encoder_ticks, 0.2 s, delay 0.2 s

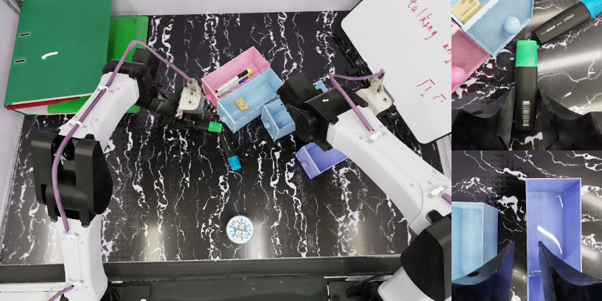R joints 27 113 89 -66 47 89, 377 -231 107, 34 -66 -68, -89 -45 -1, 27. L joints -11 140 111 -62 55 90, 432 101 23, -16 -81 -57, -98 19 1, 26. Camera 141 26 762, 27 0 -96, -2 -100 -1
2355,3336,3066,1295,2584,3065,27,1922,3644,3313,1344,2677,3073,26

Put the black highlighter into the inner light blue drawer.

2355,3336,3066,1295,2584,3065,27,1898,3467,3249,1410,2596,2822,0
